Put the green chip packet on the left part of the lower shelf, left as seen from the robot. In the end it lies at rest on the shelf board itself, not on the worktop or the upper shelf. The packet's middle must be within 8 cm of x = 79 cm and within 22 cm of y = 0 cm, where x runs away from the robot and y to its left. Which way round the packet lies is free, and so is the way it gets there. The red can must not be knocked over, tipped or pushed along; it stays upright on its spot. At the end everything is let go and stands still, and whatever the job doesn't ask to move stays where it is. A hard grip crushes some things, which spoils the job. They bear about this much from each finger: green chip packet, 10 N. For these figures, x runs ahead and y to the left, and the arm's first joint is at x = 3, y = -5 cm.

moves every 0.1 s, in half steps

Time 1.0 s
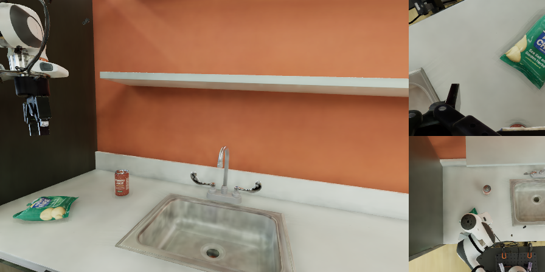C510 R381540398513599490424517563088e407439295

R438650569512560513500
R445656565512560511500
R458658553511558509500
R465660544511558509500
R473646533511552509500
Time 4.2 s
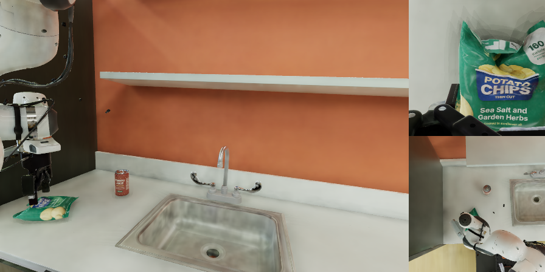C510 R367594413501600500470500595088e417451341

R488518508
R488514508
R490512507499502502463
R490510507499502502463
R491512505499502502465
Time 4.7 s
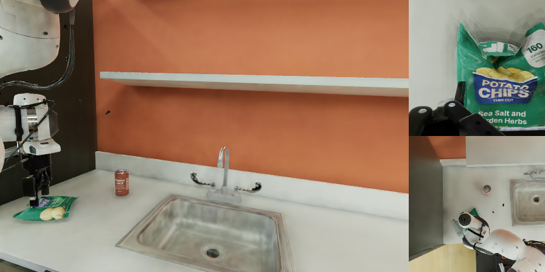C510 R366595414501600500470500595072e417452342

R493510504499500502475
R495508504499500502484
R497504503500500500493
hold
hold
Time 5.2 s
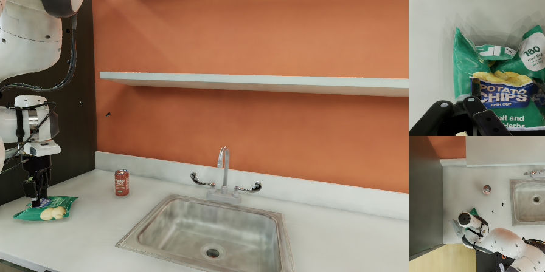C510 R365596414500600500470500595052e417453343

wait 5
R501496498
R501490498
R501472498
R501454498
R501422496
R502396493
R508408491
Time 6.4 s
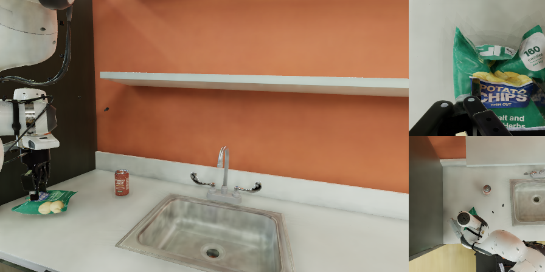C510 R363589416499600501472499596052e416451340

R513432488
R514460485
R513480481496496499500
R513488481494496500500
R513488481494496500500
